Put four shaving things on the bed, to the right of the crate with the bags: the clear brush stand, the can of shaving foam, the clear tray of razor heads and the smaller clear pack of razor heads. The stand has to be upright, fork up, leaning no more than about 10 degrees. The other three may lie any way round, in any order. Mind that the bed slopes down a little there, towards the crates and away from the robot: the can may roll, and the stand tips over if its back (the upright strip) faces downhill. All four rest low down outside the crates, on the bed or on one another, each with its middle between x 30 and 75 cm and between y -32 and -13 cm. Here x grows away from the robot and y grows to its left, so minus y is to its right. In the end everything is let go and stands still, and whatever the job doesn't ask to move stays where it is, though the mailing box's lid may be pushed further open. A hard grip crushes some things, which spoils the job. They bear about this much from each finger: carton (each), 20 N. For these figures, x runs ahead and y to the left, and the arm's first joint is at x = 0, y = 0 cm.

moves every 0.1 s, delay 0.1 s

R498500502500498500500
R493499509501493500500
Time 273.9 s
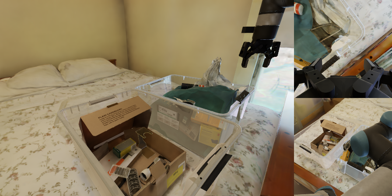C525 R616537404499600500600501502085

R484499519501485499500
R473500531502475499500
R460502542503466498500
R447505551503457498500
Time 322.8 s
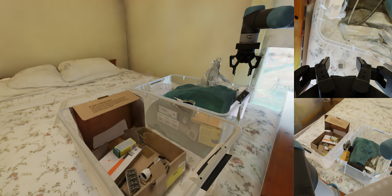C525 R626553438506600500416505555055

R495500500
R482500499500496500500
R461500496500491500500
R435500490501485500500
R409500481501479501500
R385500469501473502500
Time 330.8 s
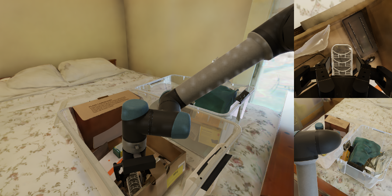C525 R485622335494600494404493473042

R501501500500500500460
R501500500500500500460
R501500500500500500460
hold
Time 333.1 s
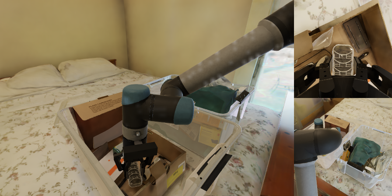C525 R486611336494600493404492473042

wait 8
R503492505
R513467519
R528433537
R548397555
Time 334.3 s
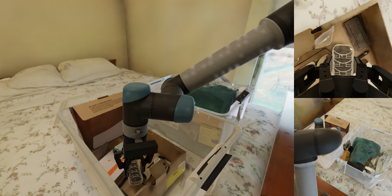C525 R488607339494600494404492473042

R544410548
R561393554
R548421539
R564409542
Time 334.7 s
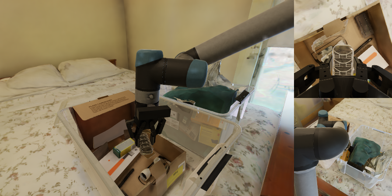C525 R499583352494600494404493473042

R576405541
R564424532
R566429528
R554445520
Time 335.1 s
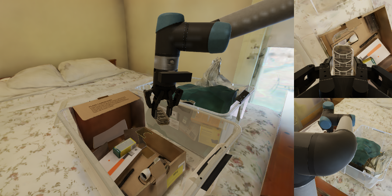C525 R515563361494600494404493473042

R539462513
R525476507
R514487503
R507494501
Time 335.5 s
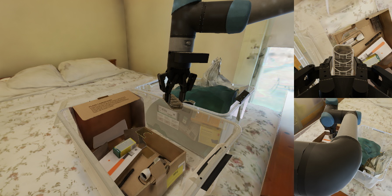C525 R524554364494600494404492473042

R503497500
hold
R499501499
R498502499
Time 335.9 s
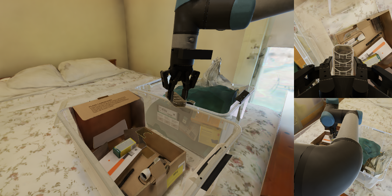C525 R525553364494600493404492473042

R498502499
R498502500
R498502500
R498502500
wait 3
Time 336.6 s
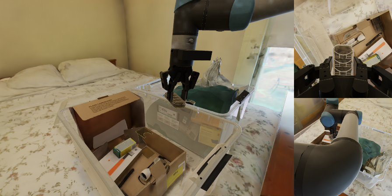C525 R525553364494600493404493473042

hold
R503498505500501500490
R511496520500505499490
R524494542500511498490
R541491567500519498490
R562488591500526497490
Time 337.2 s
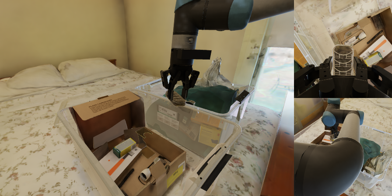C525 R527552370494600494403493478042

R583486608500533496490
R571489587500527496490
R587488592500532496490
R604488593499536495490
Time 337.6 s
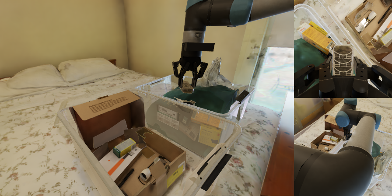C525 R544549394496600495400496502042

R586490573499529496490
R605490576499534496490
R619491572499538495490
R598493555499531496490
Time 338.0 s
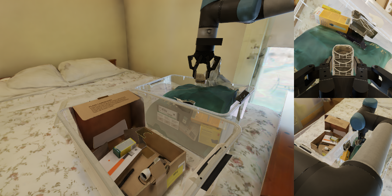C525 R567547414498600495404499529042

R612494551498535496490
R620494543498537496490
R597496531498530497490
R604497525498532496490
